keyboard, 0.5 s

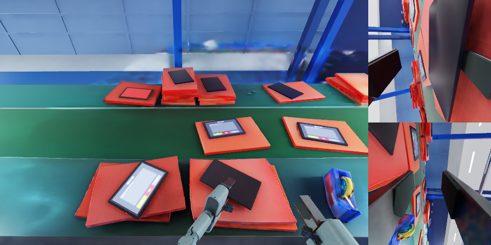R 401 596 279, -5 9 99, 0 -100 9, 39. L 183 698 387, 58 34 74, -18 94 -29, 87. Base. Camera 807, 0 64 77, 100 1 0

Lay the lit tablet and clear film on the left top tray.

R> x1 L> a12 r10 s18 i1 l1
